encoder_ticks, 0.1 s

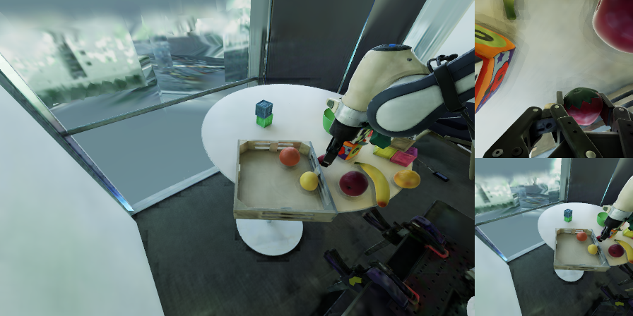R joints -48 19 38 -138 -22 153 -14, 495 -59 48, 2 2 -100, -40 91 1, 44. Camera 315 438 493, 58 -39 -72, -55 -83 0
1502,2268,2479,479,1795,3794,1891,44

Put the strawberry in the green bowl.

1424,2126,2581,459,1958,3702,1773,20
